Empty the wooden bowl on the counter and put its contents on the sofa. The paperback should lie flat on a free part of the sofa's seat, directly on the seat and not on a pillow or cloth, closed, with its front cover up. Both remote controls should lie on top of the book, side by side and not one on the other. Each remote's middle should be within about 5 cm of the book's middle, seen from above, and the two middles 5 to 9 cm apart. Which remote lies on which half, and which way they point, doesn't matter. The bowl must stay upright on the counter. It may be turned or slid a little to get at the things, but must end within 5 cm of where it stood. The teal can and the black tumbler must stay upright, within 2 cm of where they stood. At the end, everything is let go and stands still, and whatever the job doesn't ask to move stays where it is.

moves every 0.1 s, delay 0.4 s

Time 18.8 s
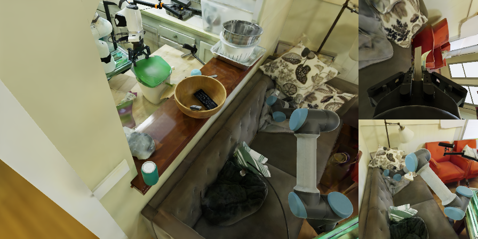C551 R735830518589545489538416461019

R527574447496510496490
R515546466498506497490
R506521484499503499490
R501507495
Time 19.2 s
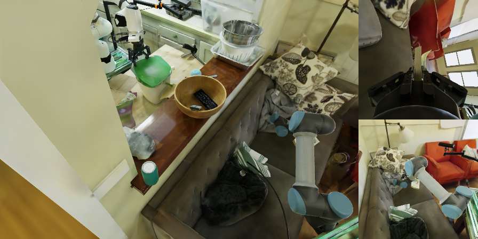C551 R751865500588539472526413459019

R500502498
hold
hold
hold
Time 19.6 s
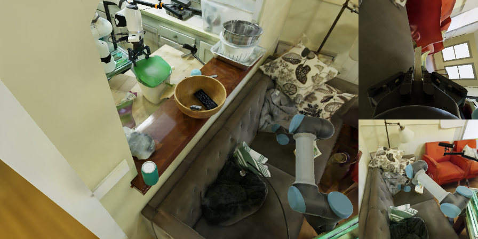C551 R756880489586536465520411459019

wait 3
R500507500
R500513500
R500518500
R500517500
R500515500
R500515500
